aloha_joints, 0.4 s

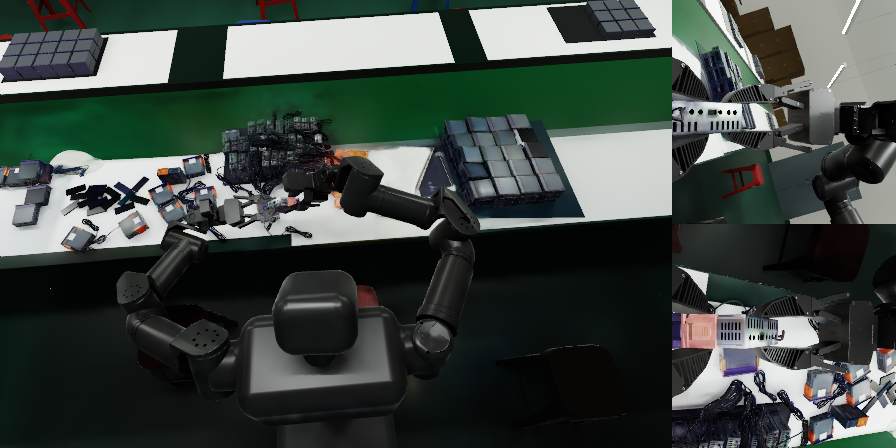R joints 95 -151 -112 -109 -28 59 52, 493 64 233, 19 58 -79, 95 10 30, 28. L joints -58 55 -77 -75 68 -40 -61, 490 135 218, 7 -99 8, -95 -9 -30, 28. Camera -140 -38 1232, 48 -2 -88, -8 -100 -2
[-1.013, 0.958, -1.347, -1.316, 1.194, -0.690, -1.063, 0.29, 1.661, -2.627, -1.949, -1.895, -0.492, 1.029, 0.908, 0.30]

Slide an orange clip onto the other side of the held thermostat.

[-1.013, 0.958, -1.347, -1.316, 1.194, -0.690, -1.062, 0.00, 1.673, -2.610, -1.938, -1.892, -0.482, 1.006, 0.907, 0.25]
